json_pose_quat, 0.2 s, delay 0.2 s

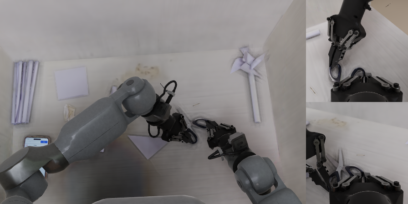R 371 -227 22, 61 27 -74, 41 -91 0, 7. L 312 -170 19, -33 -58 -75, -87 49 0, 6. Camera 102 -43 1325, 25 -1 -97, -4 -100 0
{"right": {"position": [0.371, -0.227, 0.022], "rotation": [0.075, -0.913, -0.195, -0.350], "gripper": 0.007}, "left": {"position": [0.312, -0.170, 0.019], "rotation": [0.308, 0.470, -0.808, 0.177], "gripper": 0.006}}

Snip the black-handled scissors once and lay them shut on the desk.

{"right": {"position": [0.372, -0.229, 0.022], "rotation": [0.074, -0.913, -0.194, -0.351], "gripper": 0.000}, "left": {"position": [0.315, -0.180, 0.019], "rotation": [0.293, 0.534, -0.766, 0.204], "gripper": 0.000}}
